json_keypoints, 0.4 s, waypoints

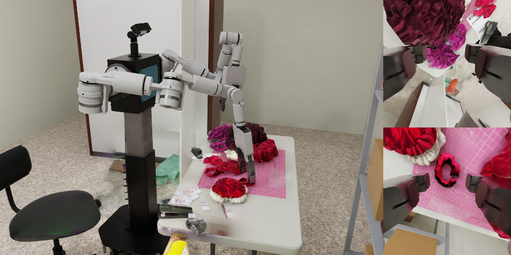R 672 -67 45, 15 9 -98, -54 84 0, 101. L 438 422 248, -9 -6 -99, -66 -74 10, 102. Camera 955 -1672 900, -33 88 -34, 94 35 0
{"right": {"points": [654.7, -78.1, 163.2, 704.9, -117.8, 45.0, 640.1, -15.8, 45.0]}, "left": {"points": [448.8, 428.7, 367.6, 397.8, 376.5, 254.4, 478.4, 467.3, 242.1]}}

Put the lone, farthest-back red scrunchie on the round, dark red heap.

{"right": {"points": [655.3, -78.5, 135.4, 705.5, -118.5, 17.3, 640.5, -16.4, 17.1]}, "left": {"points": [449.0, 428.7, 367.5, 397.9, 376.7, 254.4, 478.5, 467.4, 242.0]}}
